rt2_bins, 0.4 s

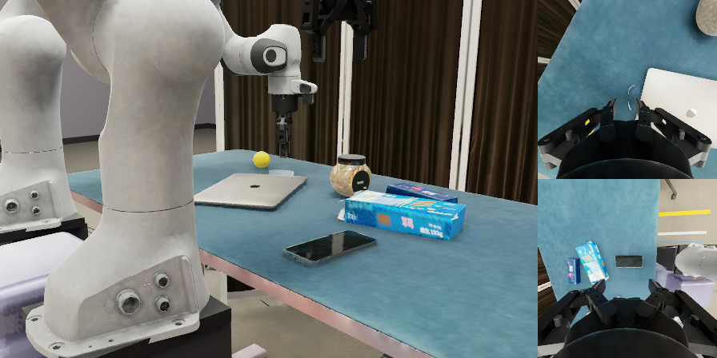R 337 -251 324, 4 2 -100, -100 0 -4, 85. L 652 245 75, 0 0 -100, -73 -68 0, 38. Camera -277 -827 320, 62 76 -23, 77 -63 0

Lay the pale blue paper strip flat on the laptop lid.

0 128 128 128 128 128 128 0 123 128 108 128 129 130 179
